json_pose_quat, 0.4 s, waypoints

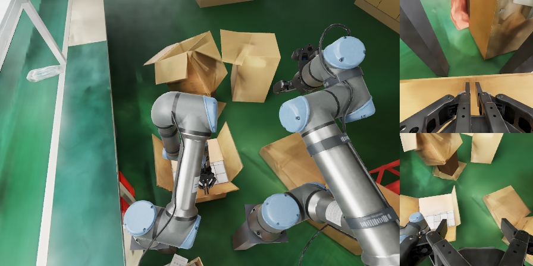R 375 -312 1162, 47 -1 -88, 0 -100 1, 88. L 225 -10 514, -62 -8 -78, -13 99 0, 11. Camera -176 49 1725, 56 -3 -83, -5 -100 0
{"right": {"position": [0.375, -0.312, 1.162], "rotation": [0.005, 0.970, 0.002, 0.243], "gripper": 0.088}, "left": {"position": [0.225, -0.010, 0.514], "rotation": [0.331, 0.060, -0.942, 0.021], "gripper": 0.011}}

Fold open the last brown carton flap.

{"left": {"position": [0.347, 0.002, 0.429], "rotation": [0.172, 0.071, -0.983, 0.010], "gripper": 0.010}}
